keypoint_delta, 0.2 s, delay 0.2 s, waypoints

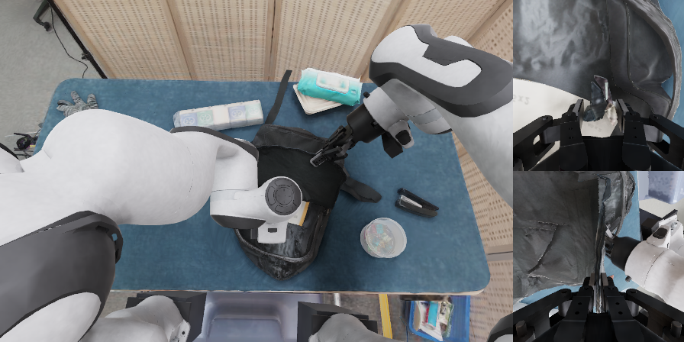R 154 598 268, -62 73 -29, -29 -55 -78, 5. L 26 803 188, -8 99 15, -100 -8 -2, 36. Camera 841, 1 93 36, 100 -1 0

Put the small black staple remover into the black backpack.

R501500500497497497500503505 L500500500484499500516501500
